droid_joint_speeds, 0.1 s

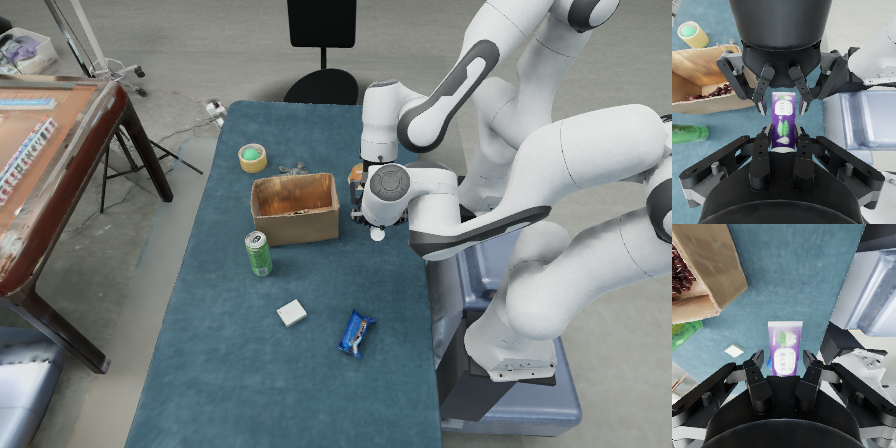R joints 30 -18 2 -157 41 144 39, 329 13 200, -4 42 -91, -100 -9 0, 62. L joints -13 -31 -8 -163 -41 136 49, 324 60 226, 3 -43 -90, -100 -8 0, 33. Camera 344 744 1101, 7 -60 -79, -99 -12 0

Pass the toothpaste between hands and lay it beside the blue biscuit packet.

[-0.05, -0.09, 0.00, -0.01, -0.08, -0.09, 0.04, 0.27, 0.01, -0.01, 0.00, 0.00, 0.01, -0.01, 0.00, 1.00]
